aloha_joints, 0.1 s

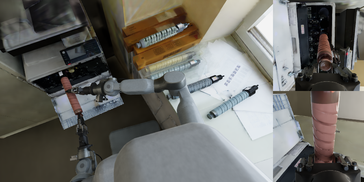R joints 8 79 -69 76 -29 3 -3, 514 341 12, 27 91 -31, -10 35 93, 47. L joints 117 -68 -39 -124 -109 -5 21, 342 292 13, 100 0 0, 0 0 100, 33. Camera 113 3 839, 34 -9 -94, -26 -97 0
[2.037, -1.192, -0.676, -2.165, -1.908, -0.090, 0.374, 0.37, 0.138, 1.380, -1.202, 1.329, -0.503, 0.045, -0.048, 0.53]

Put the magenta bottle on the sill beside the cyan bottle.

[2.056, -1.204, -0.669, -2.172, -1.896, -0.098, 0.386, 0.57, 0.137, 1.371, -1.203, 1.353, -0.505, 0.033, -0.051, 0.03]
